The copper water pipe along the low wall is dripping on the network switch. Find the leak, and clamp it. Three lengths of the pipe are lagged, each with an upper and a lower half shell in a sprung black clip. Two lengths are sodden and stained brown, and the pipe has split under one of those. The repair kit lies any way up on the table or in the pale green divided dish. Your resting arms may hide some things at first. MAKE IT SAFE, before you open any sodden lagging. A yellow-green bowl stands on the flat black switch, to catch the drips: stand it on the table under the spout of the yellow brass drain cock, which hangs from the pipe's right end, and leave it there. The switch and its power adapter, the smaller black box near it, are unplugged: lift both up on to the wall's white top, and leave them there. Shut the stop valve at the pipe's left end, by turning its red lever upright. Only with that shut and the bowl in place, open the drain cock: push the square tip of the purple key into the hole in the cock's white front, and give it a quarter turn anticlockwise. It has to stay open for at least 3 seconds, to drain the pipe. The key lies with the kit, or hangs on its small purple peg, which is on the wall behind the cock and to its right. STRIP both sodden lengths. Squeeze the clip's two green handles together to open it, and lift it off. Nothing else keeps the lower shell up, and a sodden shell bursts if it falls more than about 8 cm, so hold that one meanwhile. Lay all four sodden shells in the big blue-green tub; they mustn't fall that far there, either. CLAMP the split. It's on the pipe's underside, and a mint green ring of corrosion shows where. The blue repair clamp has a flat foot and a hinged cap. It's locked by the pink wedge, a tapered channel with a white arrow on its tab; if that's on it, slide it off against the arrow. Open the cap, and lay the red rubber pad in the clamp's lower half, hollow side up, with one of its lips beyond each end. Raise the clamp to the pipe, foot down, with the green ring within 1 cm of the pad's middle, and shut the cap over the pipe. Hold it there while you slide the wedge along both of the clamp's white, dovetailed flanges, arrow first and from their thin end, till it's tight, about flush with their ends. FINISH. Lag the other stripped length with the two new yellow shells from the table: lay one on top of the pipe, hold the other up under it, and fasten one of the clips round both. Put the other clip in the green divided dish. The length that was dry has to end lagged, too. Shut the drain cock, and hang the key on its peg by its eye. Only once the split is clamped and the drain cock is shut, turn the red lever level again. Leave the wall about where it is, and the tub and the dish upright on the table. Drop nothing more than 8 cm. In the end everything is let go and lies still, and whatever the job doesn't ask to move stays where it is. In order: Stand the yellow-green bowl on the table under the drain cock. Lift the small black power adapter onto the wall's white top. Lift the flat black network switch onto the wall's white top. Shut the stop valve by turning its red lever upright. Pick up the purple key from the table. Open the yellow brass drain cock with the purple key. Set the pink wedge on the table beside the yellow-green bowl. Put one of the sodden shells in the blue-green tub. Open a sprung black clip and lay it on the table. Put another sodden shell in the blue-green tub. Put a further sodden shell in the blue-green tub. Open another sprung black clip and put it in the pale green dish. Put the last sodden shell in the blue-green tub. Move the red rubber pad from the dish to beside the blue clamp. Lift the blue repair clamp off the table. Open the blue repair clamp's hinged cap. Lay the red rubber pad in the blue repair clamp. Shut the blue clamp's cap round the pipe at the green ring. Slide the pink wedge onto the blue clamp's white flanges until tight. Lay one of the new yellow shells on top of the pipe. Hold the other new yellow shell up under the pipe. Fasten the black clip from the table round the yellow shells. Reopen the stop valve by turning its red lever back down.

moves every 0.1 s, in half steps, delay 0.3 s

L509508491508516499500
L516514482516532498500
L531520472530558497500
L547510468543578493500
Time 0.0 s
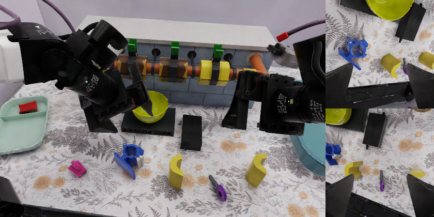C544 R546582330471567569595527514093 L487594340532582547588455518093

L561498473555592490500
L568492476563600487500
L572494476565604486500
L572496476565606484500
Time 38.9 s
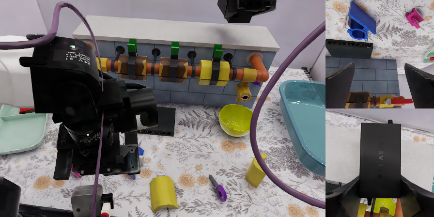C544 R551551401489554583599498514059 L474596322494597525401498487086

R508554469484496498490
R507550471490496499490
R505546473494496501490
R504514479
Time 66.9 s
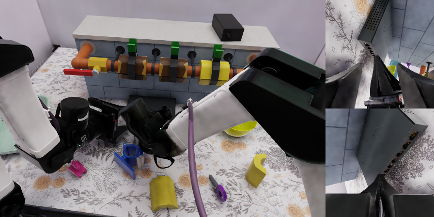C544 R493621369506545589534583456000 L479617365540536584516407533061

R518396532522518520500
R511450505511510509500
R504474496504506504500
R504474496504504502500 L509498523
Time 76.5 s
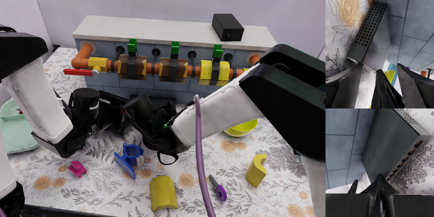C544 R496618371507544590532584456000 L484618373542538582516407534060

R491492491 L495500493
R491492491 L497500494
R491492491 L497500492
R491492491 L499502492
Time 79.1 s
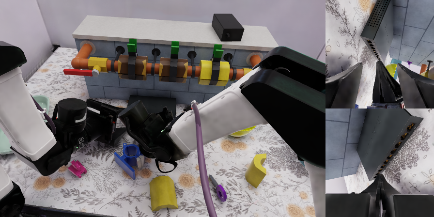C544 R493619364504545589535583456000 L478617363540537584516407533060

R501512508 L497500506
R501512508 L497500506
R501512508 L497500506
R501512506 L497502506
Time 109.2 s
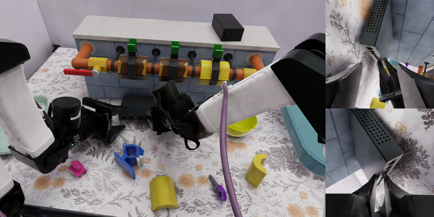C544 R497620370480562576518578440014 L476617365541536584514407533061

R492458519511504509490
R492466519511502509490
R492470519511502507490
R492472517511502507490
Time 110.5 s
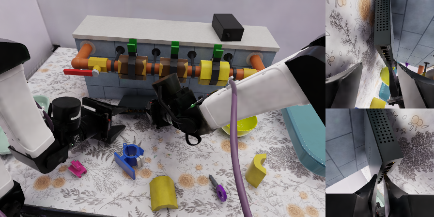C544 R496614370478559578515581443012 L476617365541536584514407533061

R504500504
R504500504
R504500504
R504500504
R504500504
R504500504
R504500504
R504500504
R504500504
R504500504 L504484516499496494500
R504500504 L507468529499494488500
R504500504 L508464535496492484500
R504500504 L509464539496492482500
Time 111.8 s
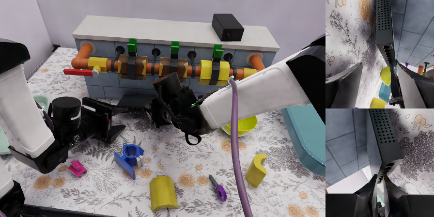C544 R496613371478558578514581443011 L476617365541536584514407533061

R504500504 L511486541497496490500
R504500504 L515504543498500498500
R504500504 L520512550
R504500504 L524522550501502506500
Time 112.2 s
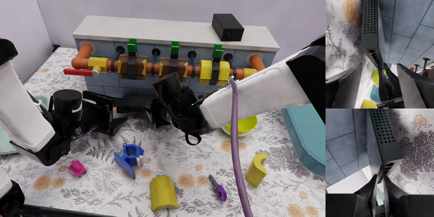C544 R496613371478558578514581443011 L477612369541533585507406534061

R504502504 L524522550
R504502504 L524518550
R504500504 L523516546500502504500
R504502504 L523516542500502504500
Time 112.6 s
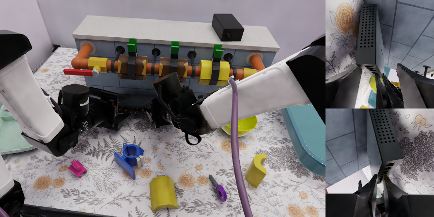C544 R496613371478558578514581444011 L479614376540535585507407535061

R504502504 L514516520498502504500
R504502504 L504524498497502506500
R504502504 L501522490497504506500
R504502504 L501520490497504506500
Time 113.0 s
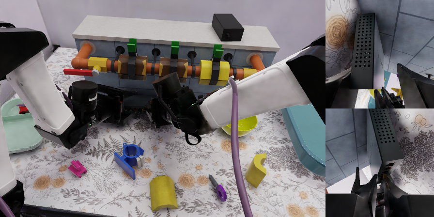C544 R496613371478558578514581444011 L481616381540535585507407535061

R504502504 L501518494498502504500
R504502504 L501516494
R504502504 L501516494
R504502504 L501514494
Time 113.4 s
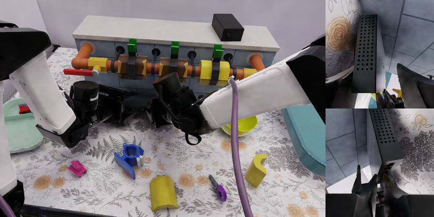C544 R496613371478558578514581444011 L482617382540536584507407536061

R504502504 L504512496
R504502504 L504506498
R504502504
R504502504 L500496502
R504502504 L500494502
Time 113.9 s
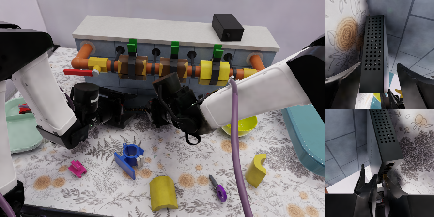C544 R496613371478558578514581444011 L481619381540538584509408537061

R504502504 L500496500
R504502504
R504502504 L500498500498500496460
R504502504 L502500500497498494460
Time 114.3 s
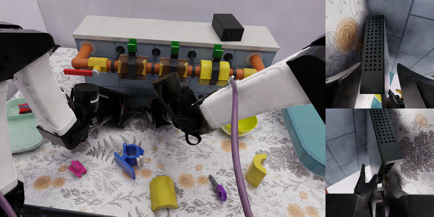C544 R496613371478558578514581444011 L481619381540537584509407536061

R504502504 L502500500495496491460
R504506500 L502504498493496491472
R504508500 L502506498493496489473
R504508500 L504506498492496487473
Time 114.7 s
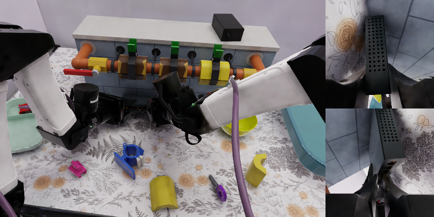C544 R496612371478557579514582444011 L481619382539536584507407537027

R504508500 L504506498492496487490
R504508500 L504506498492496485490
R504508500 L504506500493496489490
R504508500 L502504500493498491490
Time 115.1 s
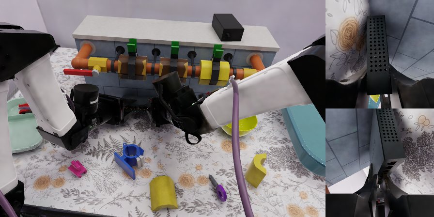C544 R496612371478557579514582445011 L481619382539537584503408539026

R504508500 L502504500495498493490
R504508500 L502504500495498493490
R504508500 L502504500495498493490
R504508500 L502504500495498493490
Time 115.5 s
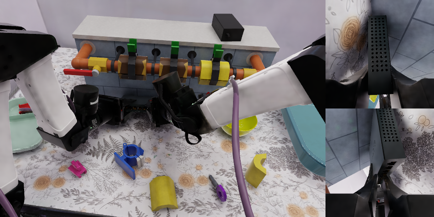C544 R496612371478557579515582445011 L481619382539536584500408540026

R504508500 L502504500495498494490
R504508500 L502504500495498494490
R504508500 L502504500495498494490
R504508500 L502504500495498494490
R504506500 L502504500495498494490
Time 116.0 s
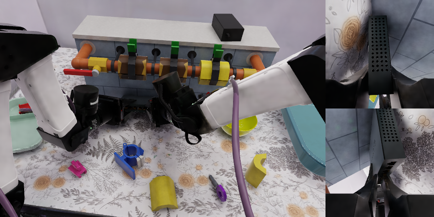C544 R496612371478557579515582445011 L481619382539536584499408540026

R504506500 L502504500495498494490
R504506500 L502504500495498494490
R504506500 L502504500495498494490
R504506500 L502504500495498494490
R504508500498502500514 L502504500495498494490
R504506500498502500506 L502504500495498494490
R504506500498502500505 L502504500495498494490
R504514496 L502502500493498495490
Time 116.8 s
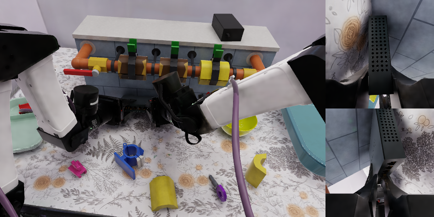C544 R496612371478557579515582445011 L481619382539536585499408539026

R504512496 L502504500493498495490
R504512498 L502504500493498495490
R504512498 L502504500493498495490
R504512498 L500504500493498495490
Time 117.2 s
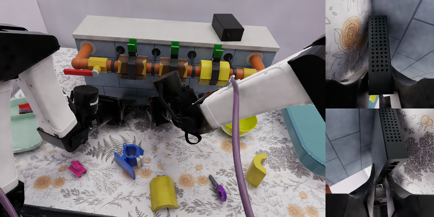C544 R496611372478556579514583445018 L481619382539536585499408539026

R504512498 L500504500493498495490
R504512498 L500502502496498496490
R504512496 L500504500496498496490
R512516479496502496500 L500504502496498496490
R518520460495502494500 L500502502496498496490
R522514449495500494500 L500502500496498496490
R525508439495500494500 L500504500496498496490
R531516416489494491500 L499482488
R533556383474484483500 L499464474496500500490
R563568364468474465500 L497446458
R586562353464466452500 L496430444503502506490
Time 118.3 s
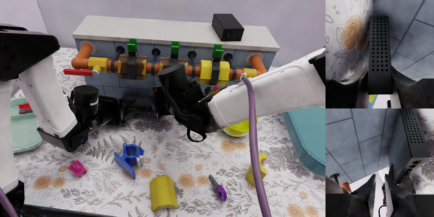C544 R499600374481546587503589454016 L481619381539536585497409541026

R613566348461456428500 L496418444511504509490
R627576348459450406500 L498402452519506508490
R638590349457444392500 L502390464527506505490
R637608343450438381500 L503384473532506502490
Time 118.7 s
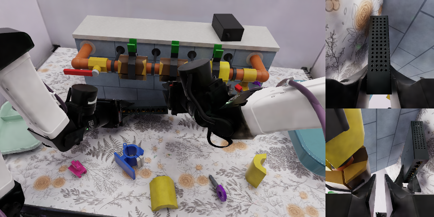C544 R508590367483541590501591458016 L480618376538544581494414550025

R631608344448436377500 L505404489532506500490
R624596351448436377500 L504426502530504503490
R624594351444436378500 L503442512530504503490
R622582353444434380500 L506442513532506502490
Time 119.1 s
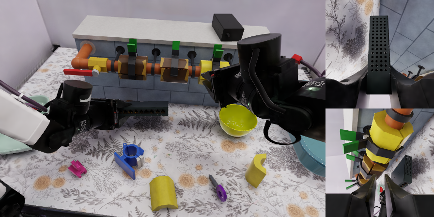C544 R533573356492538592532588466016 L480609366538548579495416553025

R616580358442436384500 L508432517536506500490
R609586363439436388500 L510428519538506500490
R577596380437438405500 L510426521538506500490
R549600398435440423500 L512428519536508498490
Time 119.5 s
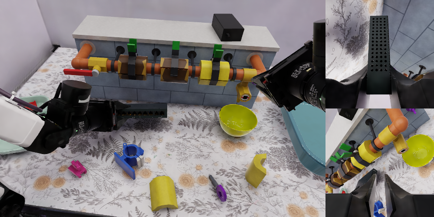C544 R558565344506540592570564468016 L479610364537551578496417556025

R503610423436444447500 L512432519532506496490
R473614441438448467500 L512444517528506497490
R454608453444454482500 L510458513520504496490
R449602458448458490500 L507468511516502496490
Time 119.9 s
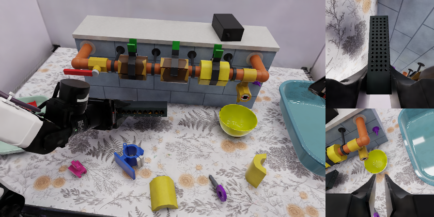C544 R577560334517539590589534468016 L479608364537548580498415552025

R449598462451462494500 L505476509509500495490
R449596462451464496500 L503484508506500495490
R453592463453466497500 L502492504
R466582466460474499500 L500496502
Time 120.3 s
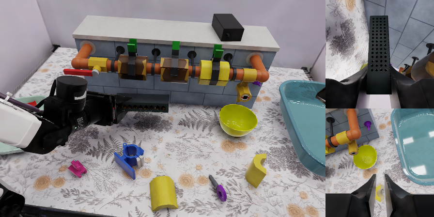C544 R580562331518543588594520471016 L480603366539540583499410544025

R476566467468482500500
R485550472476488503500
R489534477484492502500
R496520486490496501500
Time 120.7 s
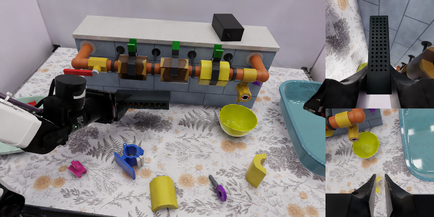C544 R575568329510553584597515480016 L480601366539537584498409541025

R499508494
hold
R504496502
R504496504
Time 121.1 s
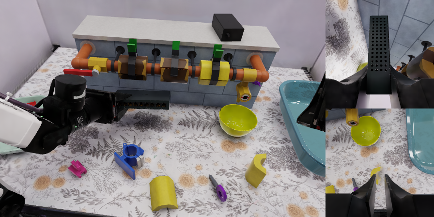C544 R573573326505560580598514484016 L480601366539537584498409541025

R502496504
R502496502
R502496502
R502496504
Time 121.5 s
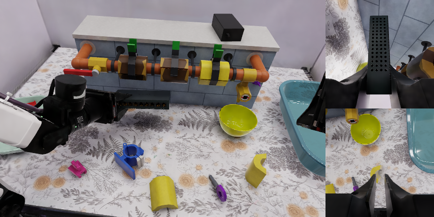C544 R573574326505561579598513484016 L480601366540537584497409541025

R502496502
R500496502
R500496502 L502496502
R500496502 L502496502
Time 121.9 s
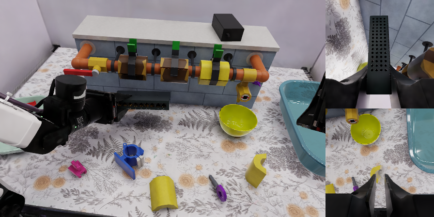C544 R573574326505561579598513484016 L480602366540538584498409542025

R502496504 L502496502
R502496504 L500496504
R502496504
hold
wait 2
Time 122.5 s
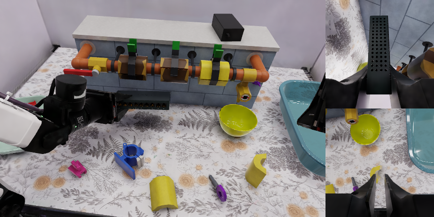C544 R573574326505561579598513484016 L480601366540538584498409542025

hold
L497498470500512500490
L495494440498524500490
L497486402498540502490
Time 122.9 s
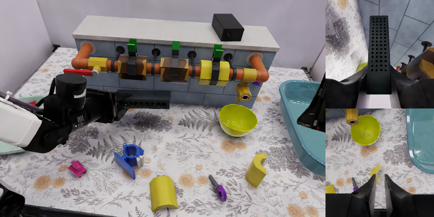C544 R573574326505561579598513484016 L481601367540538584497409542025

L494494376496548504490
L498488377495548509490
L503482385491546513490
L503478401486536516490
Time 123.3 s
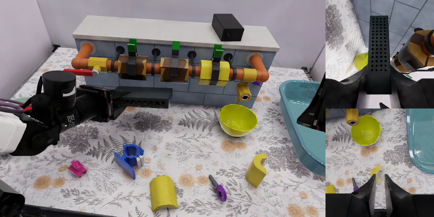C544 R573574326505561579598514484016 L481595362547533582497408539025

L500470415482526518490
L499450436482512516490
L498440446480504516490
L499436460478496517490
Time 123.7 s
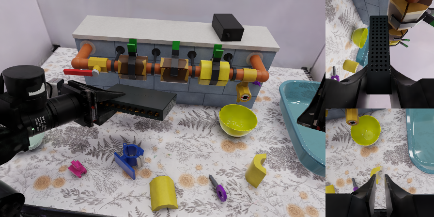C544 R573574326505561579598514484016 L480581346563526573503405532025

L495436476478488517490
L491434493478480515490
L488434503478474515490
L488432517480472514490
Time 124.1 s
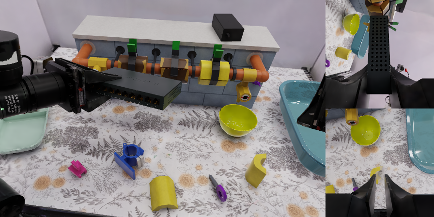C544 R573574326505561579598513483016 L481563338566528570506405532025

L489430529481470512490
L491442557483470512490
L493452579483472512490
L498470607487476512490
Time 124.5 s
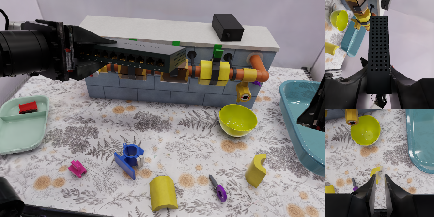C544 R573574326505561579598513483016 L481543335561530573504406535025

L501478627493480509490
L503492633495484507490
L511496632499492506490
L519494631
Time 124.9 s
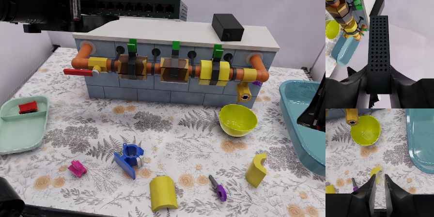C544 R573574326505561579598513483016 L481532348550535579502408540025

L519490633504502504490
L517494633506502501490
L517498633508502501490
L517516629508502501490
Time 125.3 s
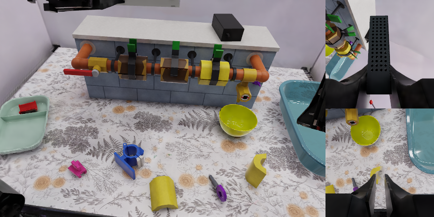C544 R573574326505561579598513483016 L481533368542541581501411545025

L515528627506504503490
L514544623506504501490
L512552621506504501490
L510558618508504501490
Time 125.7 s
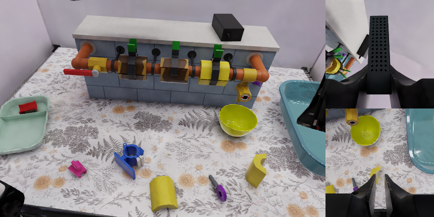C544 R573574326505561579598513483016 L483535388540542581501411546025

L509560614508504501490
L508556584508504501490
L508550551508504501490
L507538523510506501490
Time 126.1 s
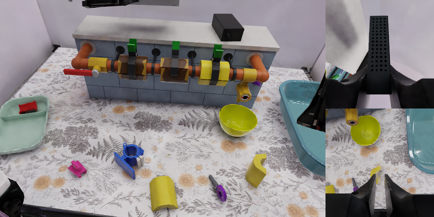C544 R573574326505561579598513483016 L484545404539544581501412548025

L505534509510506501490
L502552504504506502490
L500564498498504504490
L500552496498504504490
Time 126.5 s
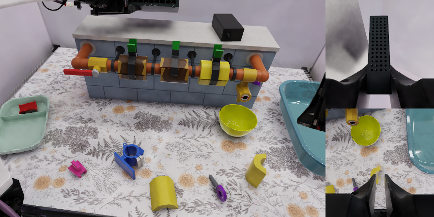C544 R573574326505561579598513484016 L485553415539543582501411546025

L500536498
L500520500
L500518498
L500520498
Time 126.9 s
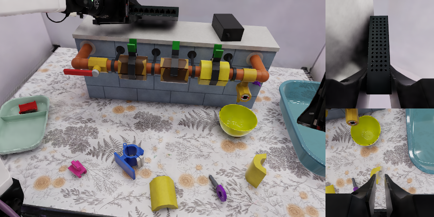C544 R573574326505561579598513484016 L485560415539544581502412547025

L500522498
L500520496
L500516498
L498514496
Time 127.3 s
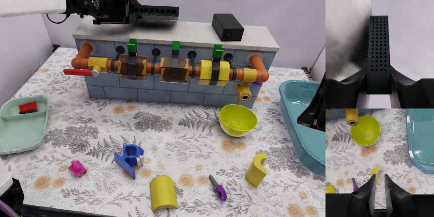C544 R573574326505561579598514484016 L485560415539542582502411545025

L498514496
L498514496
L498514496494500501490
L498514496494500501490
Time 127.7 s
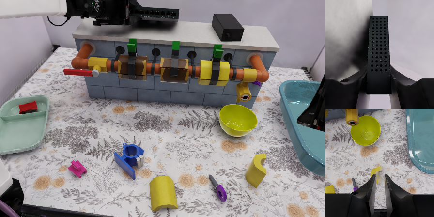C544 R573574326505561579598514484016 L485560415540541582503410544025

L498512496494500501490
L498512496494500501490
L498512496494500501490
L498512496494500501490
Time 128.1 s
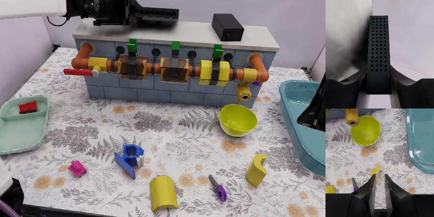C544 R573574326505561579598514484016 L485560415540541582503410544025

L498512496494500501490
L500512496494498501490
L500512498
L500498498496498500529
L500484500498498500529
L500496498496498500527
L500502500
L500486486
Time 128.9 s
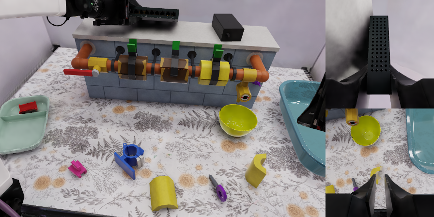C544 R573574326505561579598514484016 L485561415541542581503411545039

L500476468504498504500
L499474454506498503500
L498472444508498503500
L499472442510498503500
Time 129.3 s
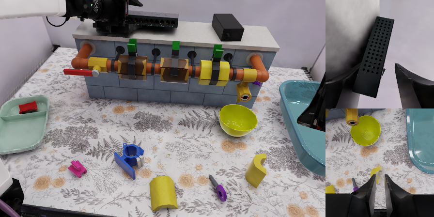C544 R573574326505561579598514484016 L485562414540544580503412547054

L501474441510500503500
L504474447510500501500
L502474451512498501500
L503494471506498503500
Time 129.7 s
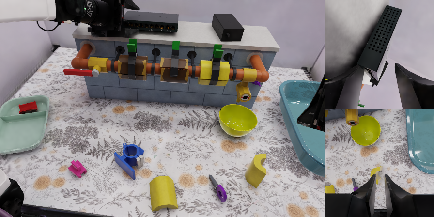C544 R573574326505561579598514484016 L484562405540545580503412548054

L503522492499498506500
L503528506497498508500
L503530508497498508500
L503530508497498508500
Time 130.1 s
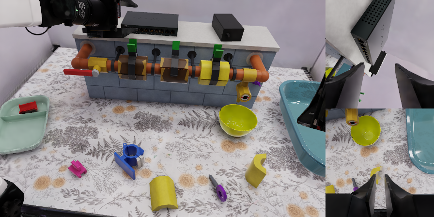C544 R573574326505561579598514484016 L483557398542540581500410544054

L503530508497498508500
L503530508497498508500
L503530508497498508500
L503528508497498508500
L505524506497500506500
L504514502
L502504500
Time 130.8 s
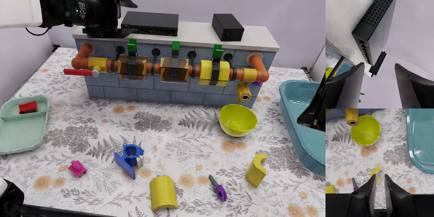C544 R573574326505561579598513484016 L483558398541541581500411545054

hold
hold
hold
L495462493
